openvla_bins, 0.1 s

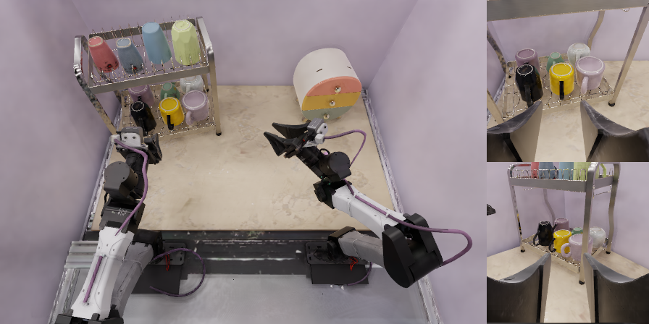R 85 -94 777, -73 -68 -5, 61 -69 39, 36. L -281 -76 782, -1 -90 43, 100 0 1, 43. Camera 954, 1 -49 -87

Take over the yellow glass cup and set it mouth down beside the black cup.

128 128 128 128 128 128 102 128 128 128 128 128 128 125
